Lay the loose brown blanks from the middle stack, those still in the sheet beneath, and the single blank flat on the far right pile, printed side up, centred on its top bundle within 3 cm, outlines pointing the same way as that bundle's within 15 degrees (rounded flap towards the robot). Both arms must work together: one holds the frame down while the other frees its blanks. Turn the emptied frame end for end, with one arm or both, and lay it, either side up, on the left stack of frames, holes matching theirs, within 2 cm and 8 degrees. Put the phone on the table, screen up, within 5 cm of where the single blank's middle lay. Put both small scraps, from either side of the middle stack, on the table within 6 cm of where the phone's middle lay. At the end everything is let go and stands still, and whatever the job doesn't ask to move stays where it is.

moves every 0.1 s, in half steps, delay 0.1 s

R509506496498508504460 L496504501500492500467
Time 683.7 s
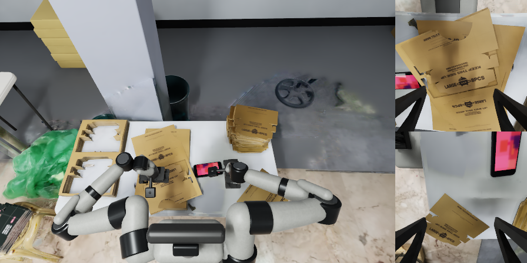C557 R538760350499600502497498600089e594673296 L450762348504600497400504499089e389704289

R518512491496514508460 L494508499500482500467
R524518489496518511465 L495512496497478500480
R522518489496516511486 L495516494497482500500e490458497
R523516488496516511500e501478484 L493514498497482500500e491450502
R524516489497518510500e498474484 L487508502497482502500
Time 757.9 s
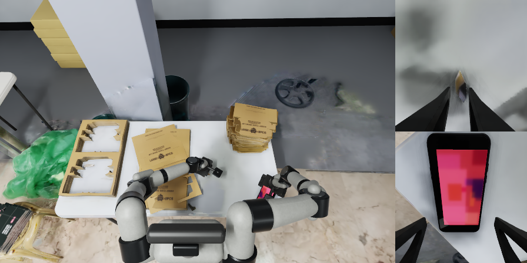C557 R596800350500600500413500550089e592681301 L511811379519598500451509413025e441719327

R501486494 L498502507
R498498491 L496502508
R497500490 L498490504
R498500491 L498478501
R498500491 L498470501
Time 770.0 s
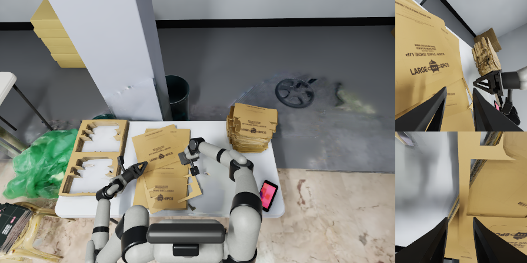C557 R486796392494598519407502463032e541698336 L429777380563522575554418479034e410742262

R491512502 L464510495497480490500
R491502502 L462508496499480488500
R494498505 L459510495496478488500
R494498505 L462512493496480488500
R494498505 L467512492497482490500
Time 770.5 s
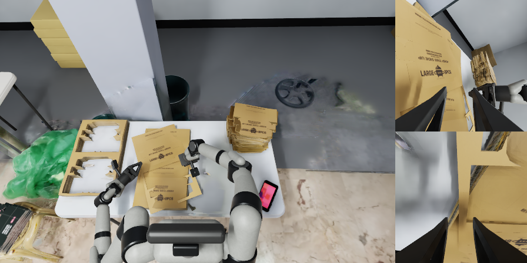C557 R486798391494598519407502463032e539700335 L422776379554516583547413487034e414745259

R495500504 L468512494497484492500
L471512494497484492500
L469510495497484492500
L471512494497486492500
L474512495496488495500
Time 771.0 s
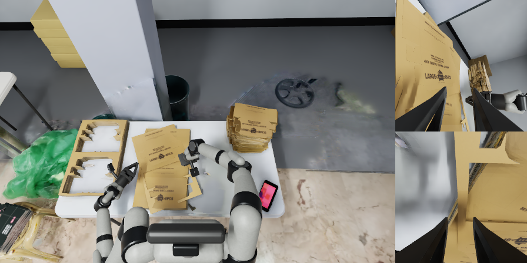C557 R485798391493598519407501463032e539700336 L418776378548513587541409491034e417746257

L479512496498490497500
L479510496496490495500
L476510495496488495500
L476512495498488497500
L481512494496490495500
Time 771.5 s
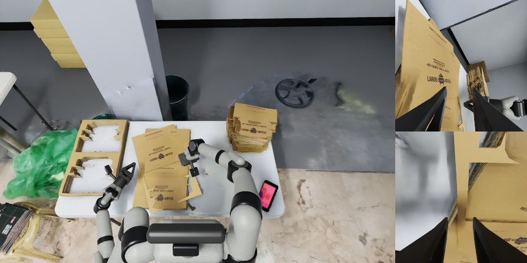C557 R485798391493598519407501463032e539700336 L415776378543510590537407493034e419747257

L478512494496490495500
L478512494498490497500
L478512494496490495500
L478512494496488495500
L478512494495488496500
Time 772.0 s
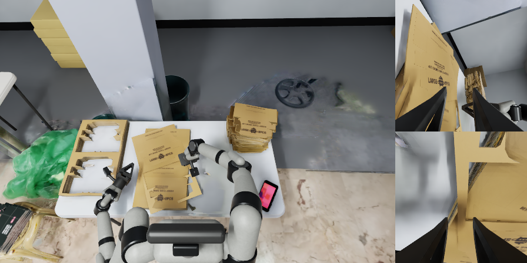C557 R485798392493598519407501463032e539700336 L412776377539509592533406495034e421748256

L481512494496490495500
L479510496498490497500
L482510496498492497500
L485510496497494500500
L486512495496494501500
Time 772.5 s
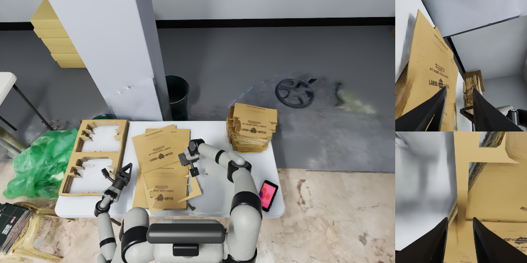C557 R485798392493598519407501463032e539700336 L410776377536507593530405496034e422749256

L488512497496494501500
L489510496
L489508496
L490506497
L494504499
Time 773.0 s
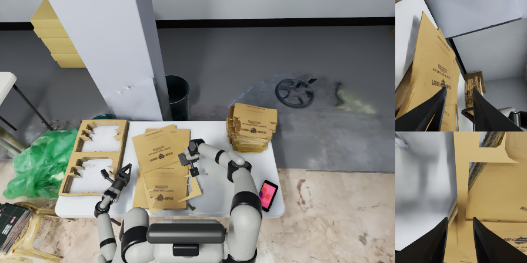C557 R485798392493598519407501463032e539700336 L409777377534509594530405498034e422749255

L497504500
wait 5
R499504498
R499508498
R497510500
R497510500
